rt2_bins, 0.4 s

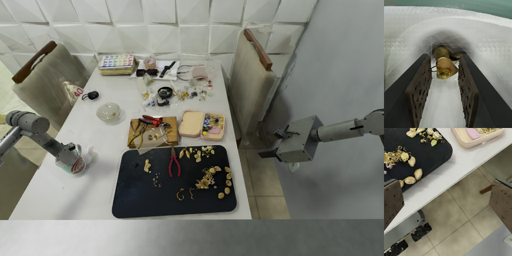R 439 -266 170, 33 47 -82, 82 -57 0, 78. L 455 511 21, 4 -2 -100, -52 -85 0, 23. Base. Head 0 52. Camera 85 1 720, 62 0 -78, 0 -100 -1

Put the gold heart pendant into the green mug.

0 128 128 128 128 128 128 0 128 128 126 128 128 128 190 128 128 128 128 128
